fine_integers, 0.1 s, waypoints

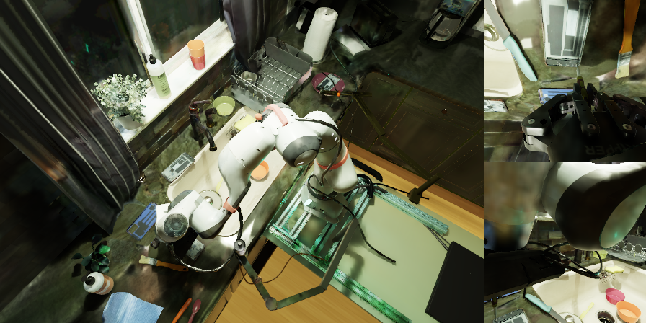R 591 -392 88, 7 -41 -91, 99 14 1, 19. Camera 652 64 1182, -41 -32 -85, -62 79 0
59119,-39180,8823,18284,20935,-3880,1883

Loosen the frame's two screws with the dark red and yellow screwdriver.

58276,-38499,8009,16413,22587,-3410,12
